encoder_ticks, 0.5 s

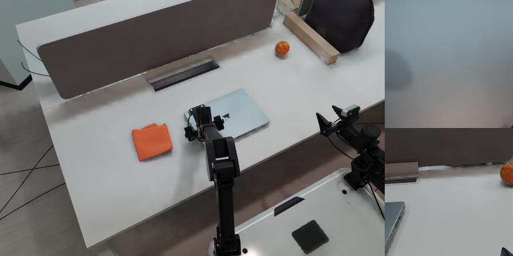R joints 2 0 1 0 2 4, 245 -301 175, 100 1 -1, 0 -100 -7, 88. L joints -20 120 79 -8 5 -13, 497 110 27, 55 -30 -78, -20 -95 22, 88. Camera -157 526 1115, 51 -28 -82, -47 -88 1
2075,2052,2061,2047,2068,2092,88,1824,3414,2952,1951,2100,1903,88

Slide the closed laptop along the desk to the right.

2075,2052,2061,2047,2068,2092,88,1699,3444,2976,2040,2100,1842,88
